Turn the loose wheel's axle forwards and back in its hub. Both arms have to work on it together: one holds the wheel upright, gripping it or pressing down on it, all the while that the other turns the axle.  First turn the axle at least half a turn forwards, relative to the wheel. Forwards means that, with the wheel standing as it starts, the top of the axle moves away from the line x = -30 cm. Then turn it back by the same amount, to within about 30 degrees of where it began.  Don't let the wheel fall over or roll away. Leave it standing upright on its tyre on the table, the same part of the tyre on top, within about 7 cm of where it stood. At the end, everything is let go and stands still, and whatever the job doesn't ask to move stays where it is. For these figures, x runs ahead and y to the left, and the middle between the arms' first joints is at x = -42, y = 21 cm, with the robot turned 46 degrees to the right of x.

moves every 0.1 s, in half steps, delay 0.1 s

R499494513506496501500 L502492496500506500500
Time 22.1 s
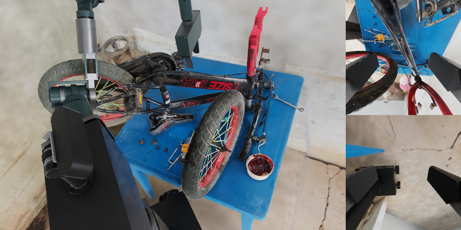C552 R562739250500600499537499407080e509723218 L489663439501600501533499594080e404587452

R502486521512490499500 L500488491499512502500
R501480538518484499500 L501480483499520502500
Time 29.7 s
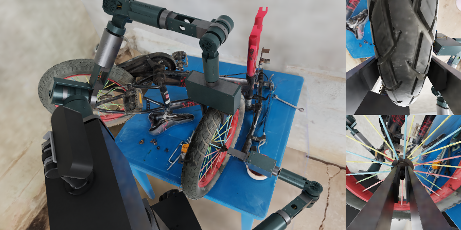C552 R514710362416500554512598518007e510699270 L503665369500600500584500445059e438589425

R500498500427500547493e508500492
R498504499425500546493
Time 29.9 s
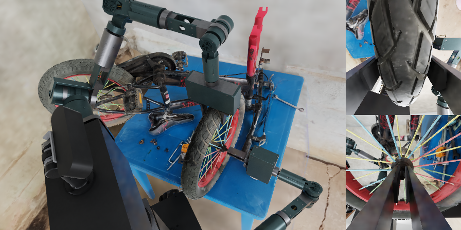C552 R514710362416500554493599489007e510699270 L503665369500600500584500445059e438589425

R499498502427502547493
R500500500427500547493
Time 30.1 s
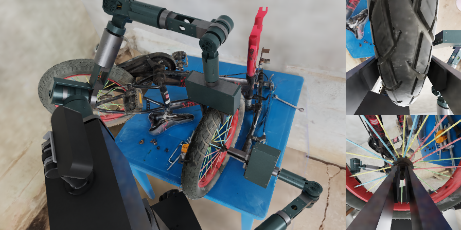C552 R514710362416501554476589461007e510699270 L503665369500600500584500445059e438589425

R500500500427500547493
R500498500427502547493
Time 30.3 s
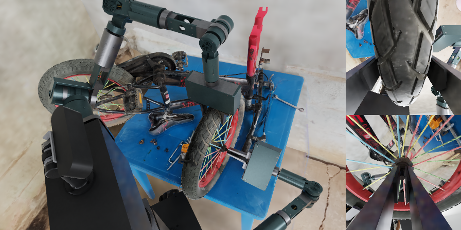C552 R514710362416501554461568438007e510699270 L503665369500600500584500446059e438589425

R500498500425502546493
R499500502427500547493
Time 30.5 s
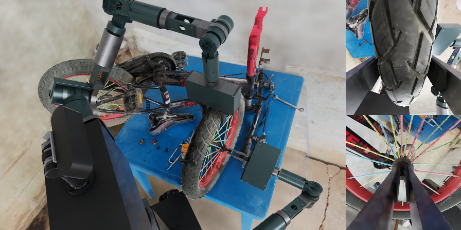C552 R514710361416501554451538422007e509699270 L502665369500600500584500446059e438589425

R499500502427500547493e507500494
R500498500425502546493e506502492
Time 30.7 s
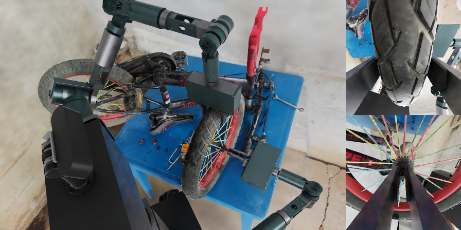C552 R514710361415501553447505415007e509699270 L502665369500600500584500446059e438589425

R499502497425502546493
R500500500445500537493
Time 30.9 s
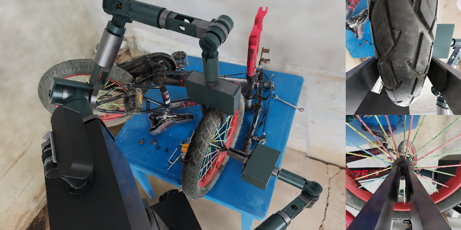C552 R514710361415501553449470420007e510699270 L502665369500600500584500446059e438589425

R499500502460500526493
R499498502479500513493
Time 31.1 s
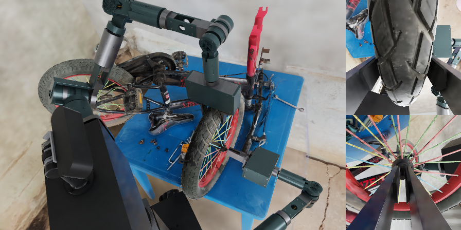C552 R514710361415501553454449427007e510699270 L502665369500600500584500446059e438589425

hold
hold
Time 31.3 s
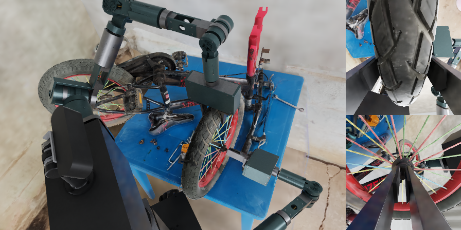C552 R514710361415501553456443430007e510699270 L502665369500600500584500446059e438589425

hold
R500500500518500488493
R500500500534500478493
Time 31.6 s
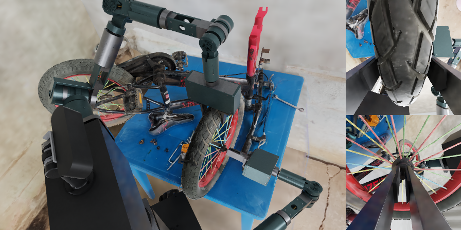C552 R514710361415501553455447429007e510699270 L502665369500600500584500446059e438589425

R500500500554500467493
R500500500571500457493
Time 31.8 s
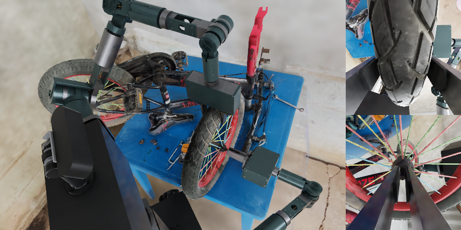C552 R514710361415501553450465421007e510699270 L502665369500600500584500446059e438589425

R500500500573498453493
R500500500573498453493
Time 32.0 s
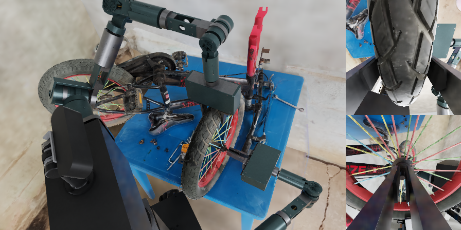C552 R514710362416501554446498416007e510699269 L502665369500600500584500446059e438589425

R500498500575500454493
R500500500575500454493
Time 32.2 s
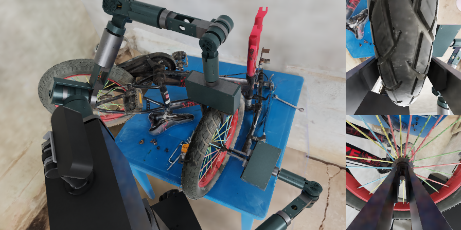C552 R514710362416501554449532420007e510699269 L502665369500600500584500446059e438589425

R500500500573498453493
R500500500573498453493
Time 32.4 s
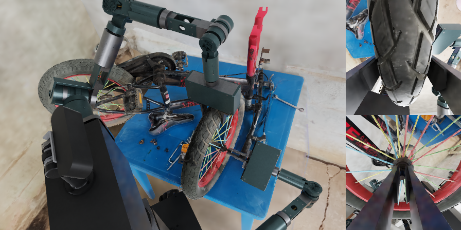C552 R514710362416501554458563434007e510699269 L502665369500600500584500446059e438589425

R500500500573500453493
R500500500573500453493
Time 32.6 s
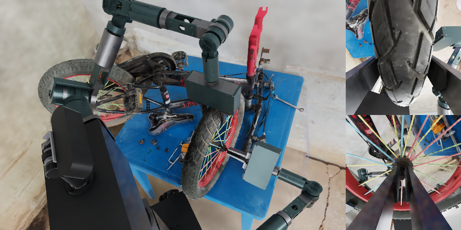C552 R514710362416501554472585456007e511699269 L502665369500600500584500446059e438589425

R498500499576498452493e508500491
R498500499573498453493e510498491
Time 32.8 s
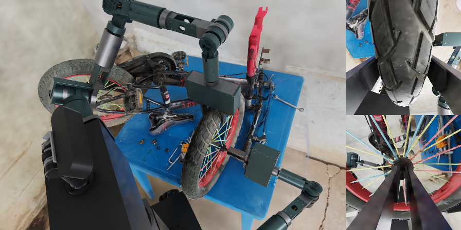C552 R514710362416500554490598484007e511699268 L502665369500600500584500446059e438589425

R500502500571498453493
R500500500573498453493
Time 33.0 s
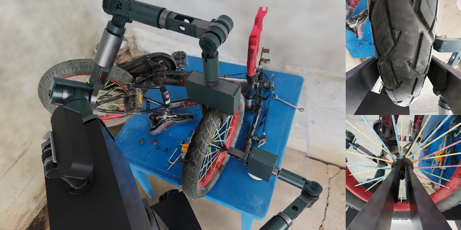C552 R514710362416500554508599513007e512699267 L502665369500600500584500446059e438589425

R498500499575500454493
R500502500575500454493
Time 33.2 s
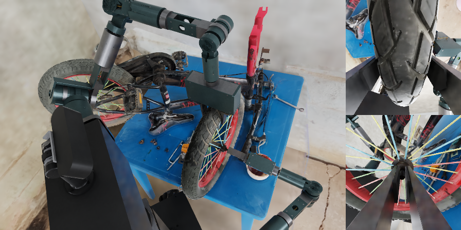C552 R514710362416500554526588541007e512699267 L502665369500600500584500446059e438589425

R500502500573498453493
R500500500573498453493
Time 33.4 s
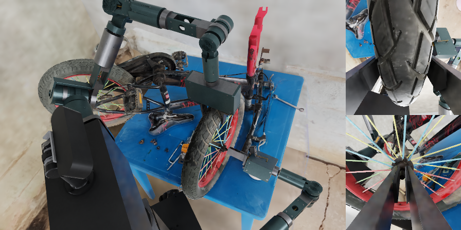C552 R514709362416500554540565564007e512699267 L502665369500600500584500446059e438589425

R500500500555500463493
R498500499540500474493
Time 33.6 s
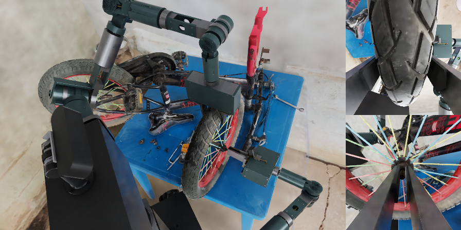C552 R514709362415500553549539578007e513699267 L502665369500600500584500446059e438589425

R498500499521500487493
hold
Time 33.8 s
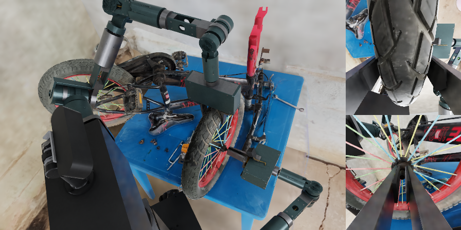C552 R514709362415500553552525582007e513699267 L502665369500600500584500446059e438589425

hold
hold
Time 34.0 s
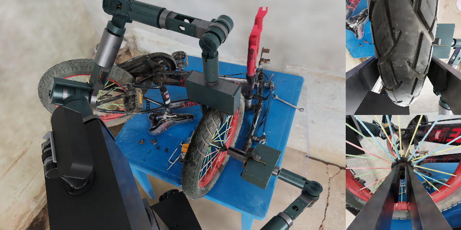C552 R514709362415500553552524582007e512699267 L502665369500600500584500446059e438589425

R500500500500500500529
R500500500500500500529
R500500500500500500513
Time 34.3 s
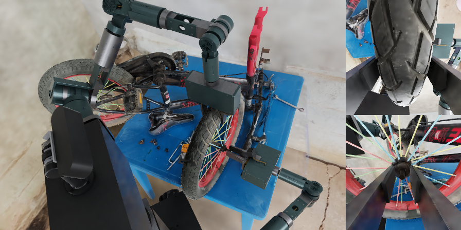C552 R514709362416500554552524582029e512699267 L502665369500600500584500446059e438589425

hold
hold
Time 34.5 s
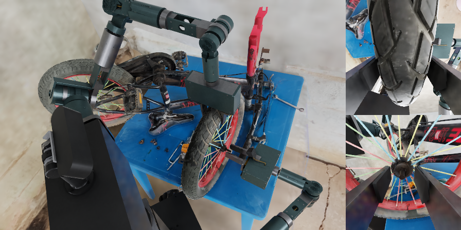C552 R514709362416500554552524582036e512699267 L502665369500600500584500446059e438589425

hold
R509500495500500500518 L499500502500500500522
R518500488500500500517 L500500500500500500522
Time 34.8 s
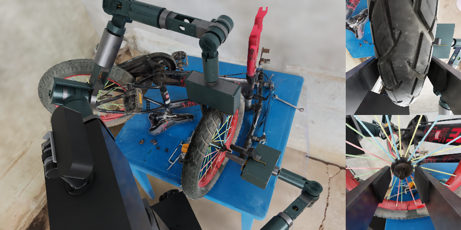C552 R514709362416500553552524582043e513699267 L502665369500600500584500446063e438589425

R527498479500500500511 L500500500500500500513
R534498473500500500507
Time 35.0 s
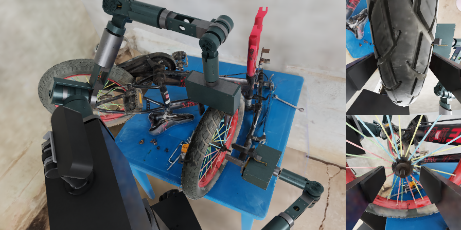C552 R515709361415500553551524582056e514698266 L502665369500600500584500446080e438589425

R535498470500500500509 L500488500
R533494469500500500508 L500474500
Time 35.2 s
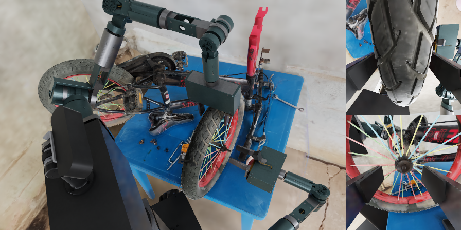C552 R519709357415500553551524582063e516697265 L503665369500600500584500446080e438589425

R533494469500500500510 L500458500
R532494466500500500508 L500446500
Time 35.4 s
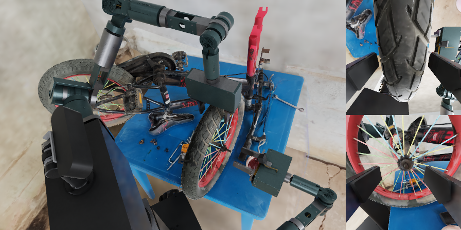C552 R522709354415500553551524583071e518696264 L503662369500600500584500447080e438589425

R525496474500502500506 L500442500
R519498482 L501444498
